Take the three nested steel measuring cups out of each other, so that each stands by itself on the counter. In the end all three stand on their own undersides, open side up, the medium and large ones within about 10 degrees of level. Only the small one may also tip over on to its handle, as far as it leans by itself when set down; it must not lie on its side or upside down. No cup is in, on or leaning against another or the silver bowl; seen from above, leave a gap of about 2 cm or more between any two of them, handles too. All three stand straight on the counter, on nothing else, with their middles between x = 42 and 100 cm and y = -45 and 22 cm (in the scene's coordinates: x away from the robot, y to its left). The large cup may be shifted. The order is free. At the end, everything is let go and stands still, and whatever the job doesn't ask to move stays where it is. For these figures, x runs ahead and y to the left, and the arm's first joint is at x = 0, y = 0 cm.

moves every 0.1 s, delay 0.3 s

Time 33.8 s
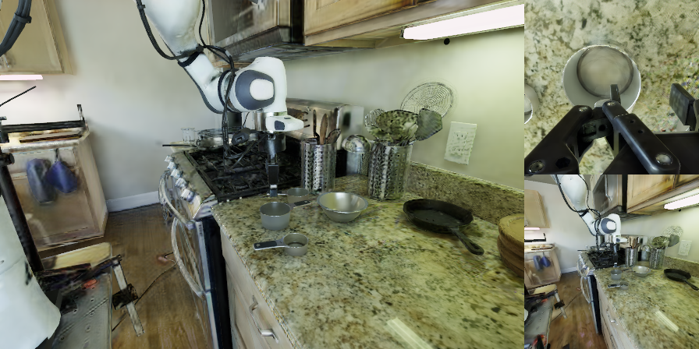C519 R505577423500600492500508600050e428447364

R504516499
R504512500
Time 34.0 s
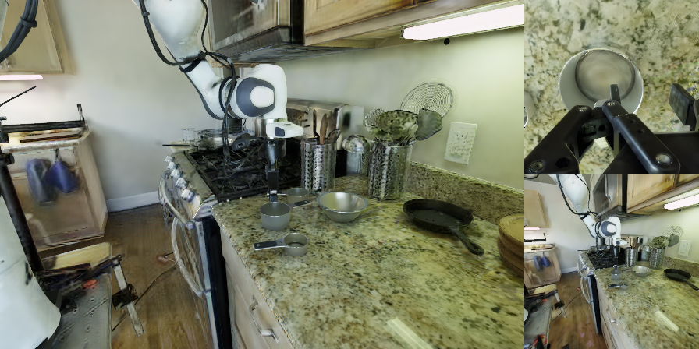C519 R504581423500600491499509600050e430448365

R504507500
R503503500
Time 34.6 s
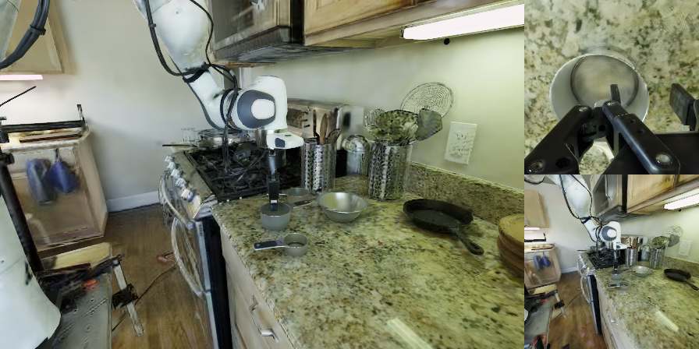C519 R505587423500600491499509600049e432450367

R503500500500499498473
R502500499500499499483
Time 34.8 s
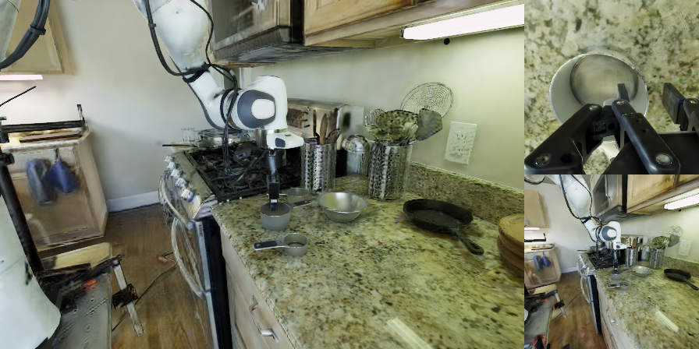C519 R505587423500600491499509600033e432450367

R501494499500498499493
R500487499500497499500
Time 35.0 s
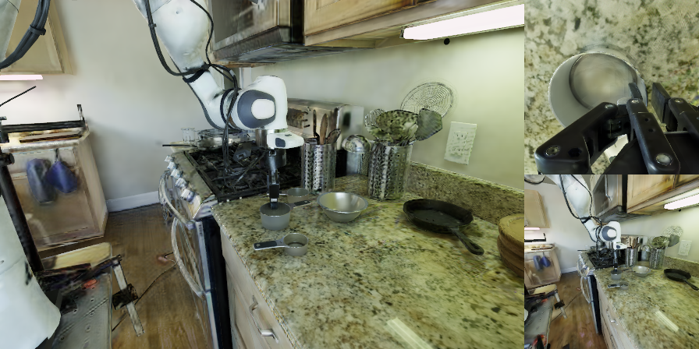C519 R505587423501600491499509600012e432450367

R492482498500493500500
R483478496500490500500
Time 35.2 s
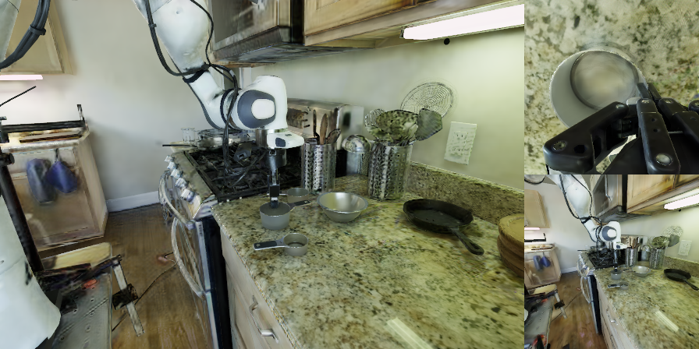C519 R505587423501600491499509600003e432451367

R474483495500489500498
R467490493500489500498
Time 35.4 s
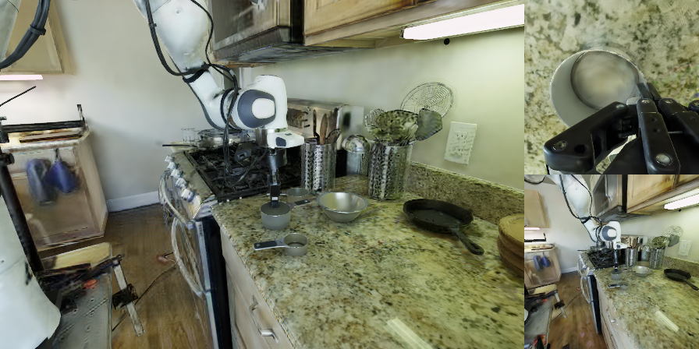C519 R506586423502600491497509600003e431450367

R470499493500491500498
R477505494500493500498
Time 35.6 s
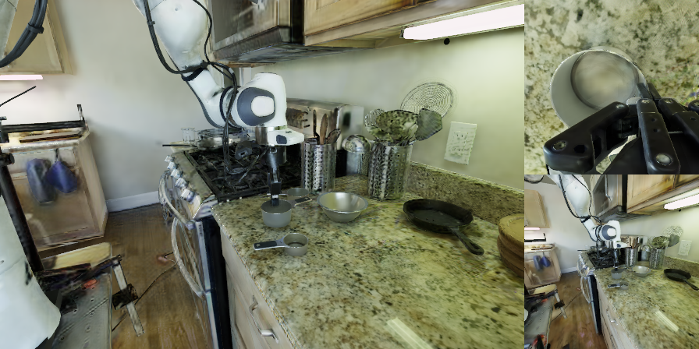C519 R505585424502600491492509599003e431449367

R485507494500495500498
R490506495
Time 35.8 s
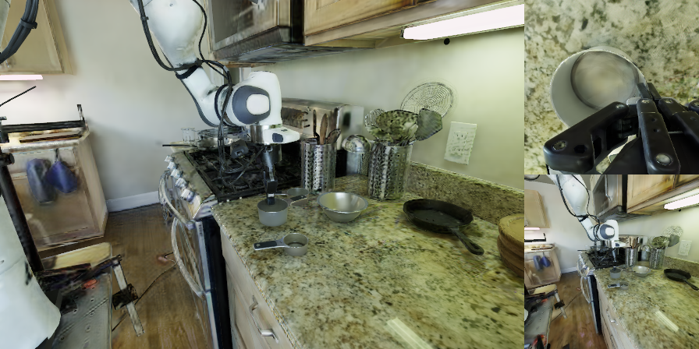C519 R502584423503600491487509599003e429448366

R493502497
R494501498
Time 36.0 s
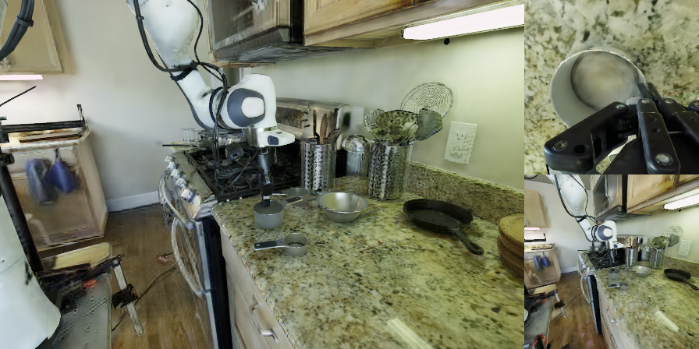C519 R499586423503600491483509598003e428447365

R494501498500500500540
R494501498500500500540
